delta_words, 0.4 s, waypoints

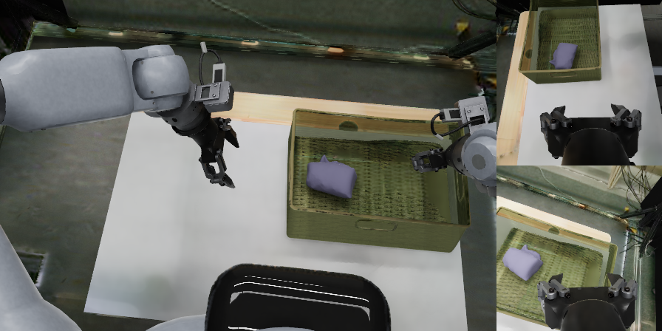R 379 928 495, 7 88 47, 97 -17 19, 89. L -26 925 468, 38 92 -5, -7 -2 -100, 90. Camera 1130, 0 89 45, 100 0 0

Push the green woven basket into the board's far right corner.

done
